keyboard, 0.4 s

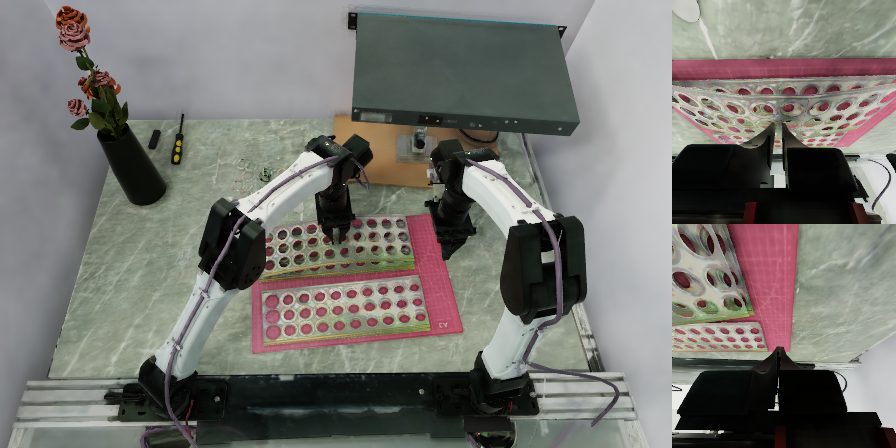R 249 861 456, 1 100 -2, 99 -1 11, 0. L 13 891 508, 4 100 4, 99 -4 11, 10. Camera 949, 1 85 52, 100 -1 0

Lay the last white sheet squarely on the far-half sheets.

L> f8 j1 x10
